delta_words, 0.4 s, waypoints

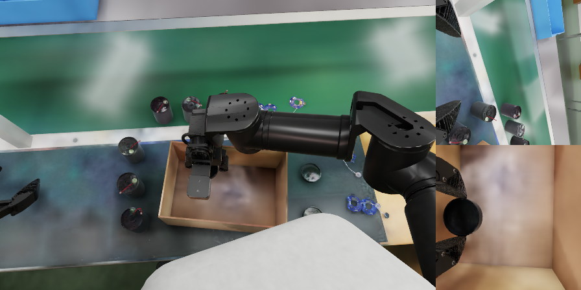R -29 796 251, 0 100 0, -100 0 8, 59. L -448 643 194, 21 60 77, 96 2 -28, 92. Camera 861, 0 93 38, 100 0 0

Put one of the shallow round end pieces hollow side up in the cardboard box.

R left 1 down 17 away 2 tipaway 0 close 7
